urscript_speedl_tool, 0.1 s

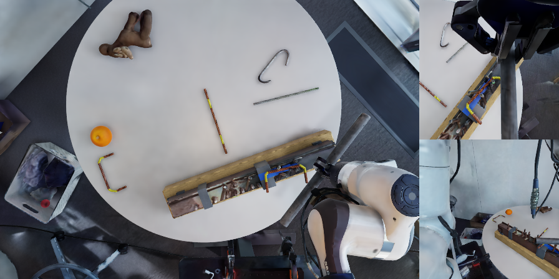R 310 838 -199, -6 99 -12, 83 -1 -55, 27. Camera 1100, -1 99 -13, 100 1 0

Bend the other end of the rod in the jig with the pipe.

speedl(in_tool([0.066, -0.083, 0.033, 0.06, 0.01, 0.39]), a=5)
rq_move(255)
